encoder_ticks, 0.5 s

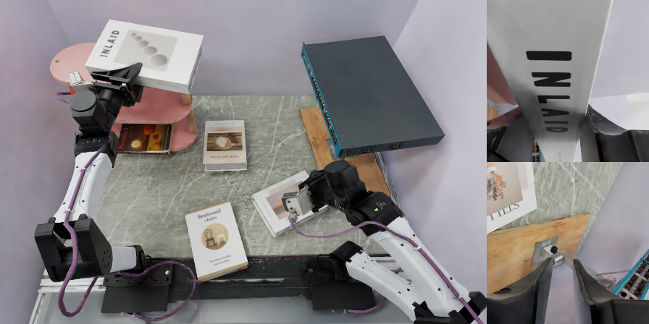R joints 32 41 47 -50 1 -89, 217 -213 227, 62 38 -69, 59 35 73, 21. L joints 6 76 63 20 18 -90, 435 268 421, 97 -20 12, -12 -2 99, 39. Camera -179 8 966, 52 -2 -85, -2 -100 2
2414,2515,2586,1479,2059,1038,21,2119,2908,2761,2271,2253,1028,39

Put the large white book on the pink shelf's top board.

2414,2525,2586,1477,2053,1028,21,2156,2933,2799,2257,2285,1013,28
